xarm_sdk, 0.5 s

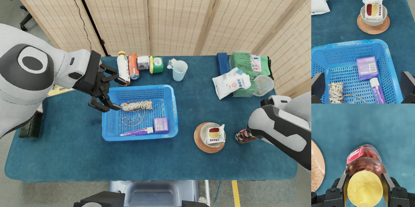R 428 -419 134, 0 0 -100, 1 -100 0, 37. L 449 131 340, 2 -67 -74, -100 -3 0, 85. Camera 228 -14 834, 38 5 -92, 10 -99 -1
right.set_servo_cartesian([428.3, -419.2, 133.7, -179.8, 0.1, 0.8])
right.set_gripper_position(368)
left.set_servo_cartesian([449.3, 130.7, 339.5, -179.9, -42.1, -88.6])
left.set_gripper_position(850)

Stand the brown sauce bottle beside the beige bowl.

right.set_servo_cartesian([430.1, -418.7, 133.7, -180.0, 0.0, 1.2])
right.set_gripper_position(647)
left.set_servo_cartesian([449.6, 130.7, 339.4, -180.0, -42.1, -88.5])
left.set_gripper_position(849)
